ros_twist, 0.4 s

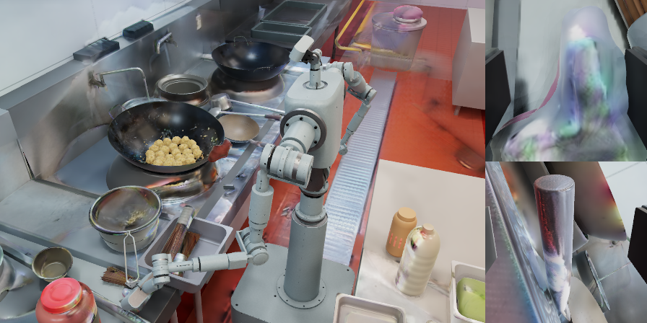R 232 -507 116, 82 56 9, 17 -39 91, 71. L 498 646 49, 64 -15 -75, -17 -98 5, 58. Camera -288 1453 1381, 31 -77 -56, -93 -37 0

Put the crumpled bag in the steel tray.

right_twist: {linear: {x: 0.000, y: 0.000, z: 0.000}, angular: {x: 0.00, y: 0.00, z: 0.00}}
right_gripper: {position: 0.070}
left_twist: {linear: {x: 0.000, y: -0.002, z: -0.002}, angular: {x: 0.00, y: 0.00, z: 0.00}}
left_gripper: {position: 0.033}
